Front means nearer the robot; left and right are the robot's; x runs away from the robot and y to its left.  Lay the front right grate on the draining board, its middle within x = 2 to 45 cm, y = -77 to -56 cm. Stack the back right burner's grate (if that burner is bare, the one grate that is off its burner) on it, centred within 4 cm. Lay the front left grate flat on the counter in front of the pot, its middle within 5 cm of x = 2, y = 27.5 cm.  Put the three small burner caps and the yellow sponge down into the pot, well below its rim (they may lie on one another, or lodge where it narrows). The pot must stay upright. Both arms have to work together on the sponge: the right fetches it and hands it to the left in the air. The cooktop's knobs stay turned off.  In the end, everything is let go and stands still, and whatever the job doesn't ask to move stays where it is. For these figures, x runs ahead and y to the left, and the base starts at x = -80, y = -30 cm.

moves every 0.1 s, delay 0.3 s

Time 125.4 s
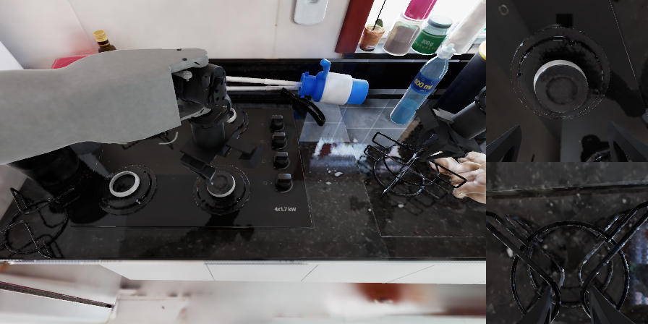C554 R604621338466594502506500600032e635490265 L482614325501600499453499412074e382555284 E500554

R501504502 L503506500
R500502502 L502504500
L500502500
hold
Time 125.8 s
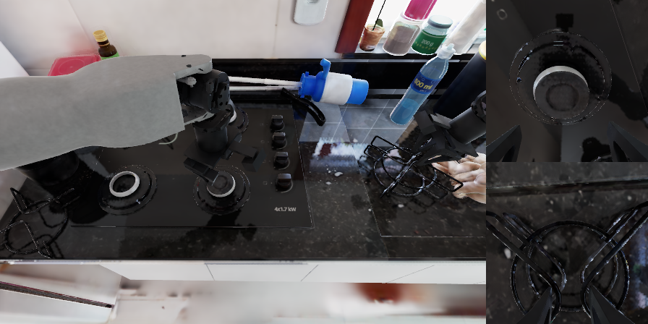C554 R605623339466594502506500600032e635491265 L484615325501600498453499412074e383557285 E500554

hold
hold
hold
hold
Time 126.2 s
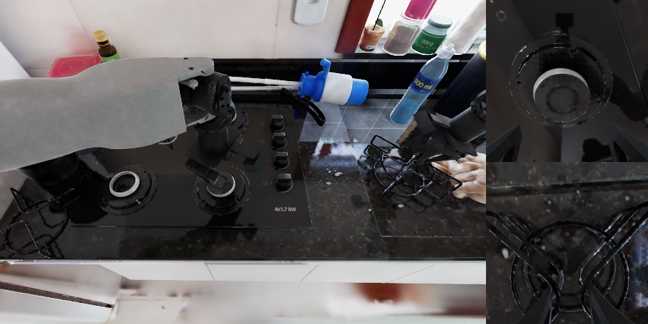C554 R604623339466594502506500600032e635491266 L484616325501600499453499412074e383557285 E500554

hold
hold
R500500499499500500529 L500504501501500501517
R501500499499500500529 L500509502501500501517
R500499499500500500525 L501512501500500501509
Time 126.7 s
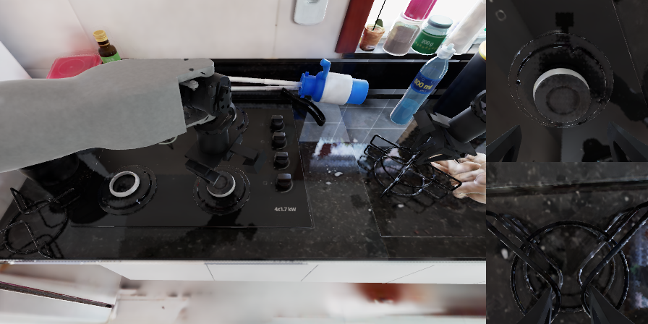C554 R604623339465594502506500600032e635492266 L484616325501600499453499412074e383558285 E500554

R500496500500500500506 L501513501
R500481500 L501512501
R500467500 L501511500
R500469502 L501507500e502512499
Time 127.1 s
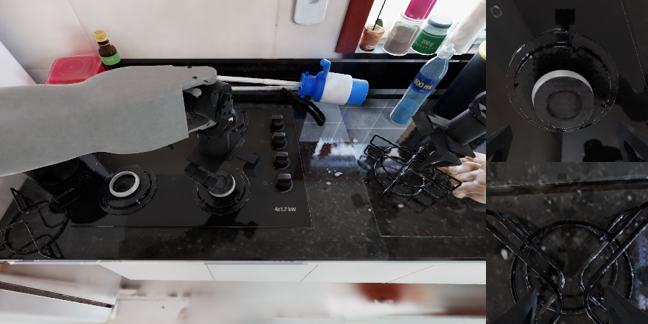C554 R604624339465594502506500600059e635491265 L484621325499600500453500412089e383559285 E500554

R498470496 L500506500e501513499
R498470486 L501509499
R499469482e508485469 L500510498
R499475493e508491477 L500505500
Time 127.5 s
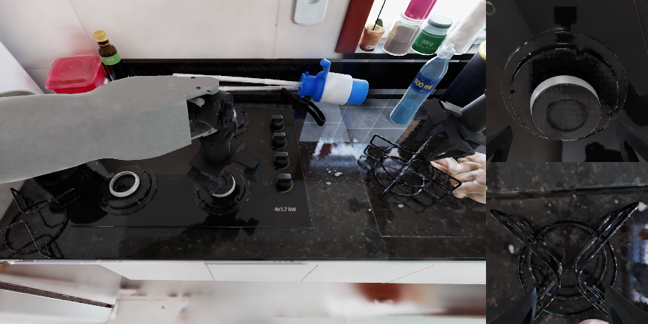C554 R605614339465594503506499600059e636486259 L484624326500600500453500412089e384562285 E500554

R498481492 L500503500
R499488486 L501502500
R499489484 L501503500
R499487490 L501503499
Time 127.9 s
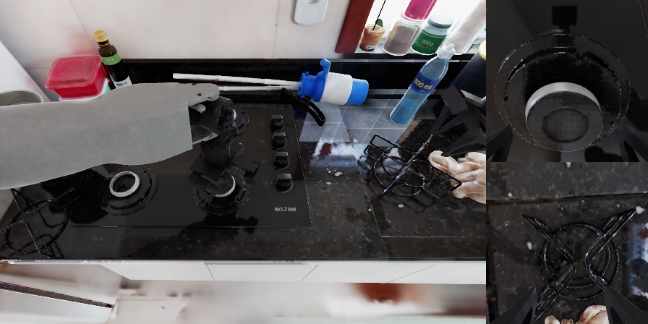C554 R605604334466594503506499600059e637482251 L484627326499600500453499412089e384565285 E500554

R499489492 L500502500e501507499
R500492492 L500501500e501507499
R500494492 L501502499
R500494493 L500501499
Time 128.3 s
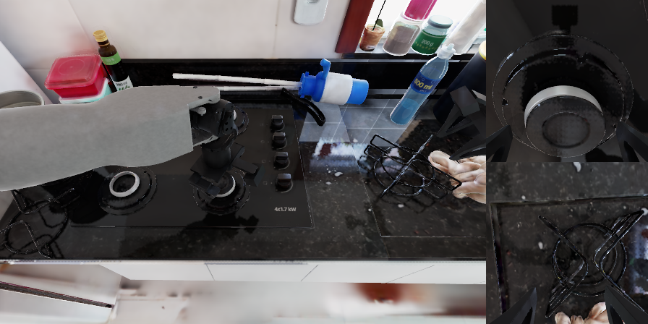C554 R605601329465594503506499600059e637479247 L484629326499600500453500412089e384566285 E500554

R500493493 L500500500
R500493493 L500500500
R500495496e503499493
R500497498e503500496
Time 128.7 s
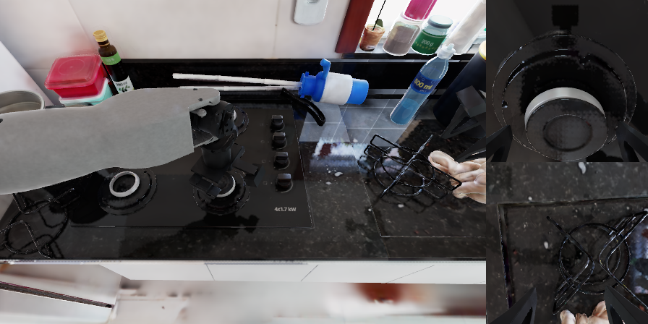C554 R605600327465594503507500600059e637478244 L484629326500600500453500412089e384567284 E500554

R500498499
hold
R499498499
hold
